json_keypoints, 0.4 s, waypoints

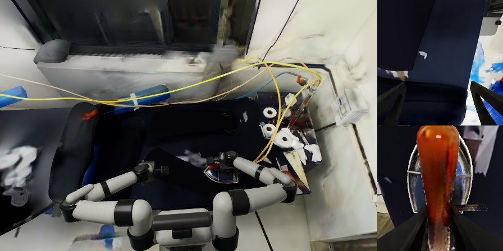R 353 -243 120, -5 -1 -100, 100 -2 -5, 32. L 299 182 179, -2 0 -100, -100 -1 2, 89. Camera -97 -33 1386, 51 -1 -86, -7 -100 -2
{"right": {"points": [359.6, -242.0, 240.2, 327.4, -242.2, 121.8, 378.9, -243.3, 119.0]}, "left": {"points": [301.6, 182.0, 299.3, 244.5, 180.9, 180.4, 354.0, 182.5, 178.2]}}

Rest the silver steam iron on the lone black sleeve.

{"right": {"points": [340.5, -144.8, 254.6, 329.4, -147.9, 134.7, 349.0, -143.8, 134.4]}, "left": {"points": [301.6, 182.0, 299.3, 244.6, 180.9, 180.4, 353.9, 182.5, 178.2]}}
